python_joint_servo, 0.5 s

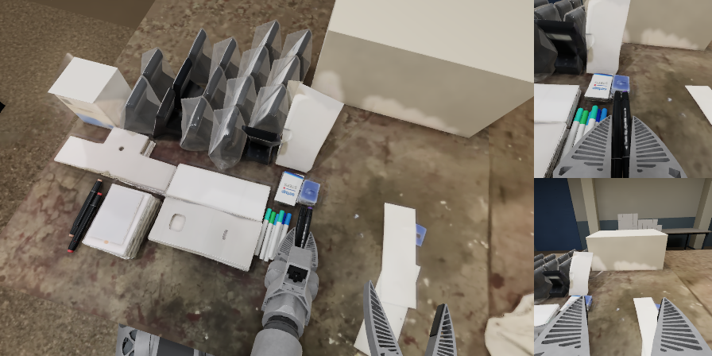R joints -145 -6 38 -160 47 -20 -15, 329 -458 224, 87 -32 -37, -36 -93 -5, 119. L joints 59 -23 54 -82 -33 45 54, 466 -323 64, 67 -32 -66, -37 -93 8, 30. Camera 386 -205 710, 34 -7 -94, -8 -100 5
right.servo_j([-2.529, -0.107, 0.670, -2.797, 0.814, -0.347, -0.267])
right.gripper.move(0.119)
left.servo_j([1.035, -0.405, 0.948, -1.438, -0.581, 0.789, 0.940])
left.gripper.move(0.030)

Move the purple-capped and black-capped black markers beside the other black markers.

left.servo_j([1.047, -0.367, 0.913, -1.557, -0.612, 0.878, 0.960])
left.gripper.move(0.023)
